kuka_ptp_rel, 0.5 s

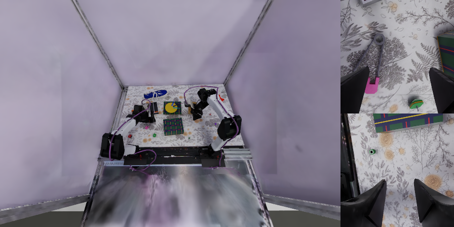R joints 15 97 88 -83 -36 -71, 254 -160 171, -18 56 -81, 97 -2 -23, 40. L joints -10 74 41 -21 17 -9, 280 204 76, 50 -38 -78, -20 -93 32, 83. Camera -169 10 958, 50 2 -86, 0 -100 -2

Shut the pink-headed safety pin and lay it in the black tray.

R: GRIP(39.8)
L: PTP_REL {A1 -0.03, A2 -8.02, A3 -7.44, A4 3.14, A5 -1.93, A6 7.13}
L: GRIP(83.6)
